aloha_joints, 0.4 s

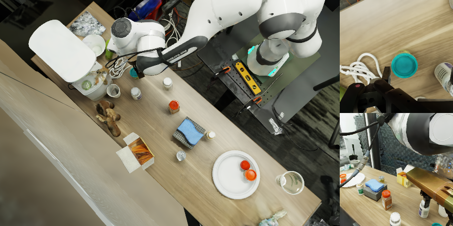R joints -7 23 -26 -108 11 127 -22, 535 -314 132, -3 1 -100, 27 96 0, 75. Camera 677 96 1165, -12 -15 -98, -78 62 0
[-0.118, 0.397, -0.445, -1.889, 0.187, 2.224, -0.384, 0.90]

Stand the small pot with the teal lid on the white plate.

[-0.152, 0.479, -0.431, -1.827, 0.234, 2.255, -0.422, 0.91]
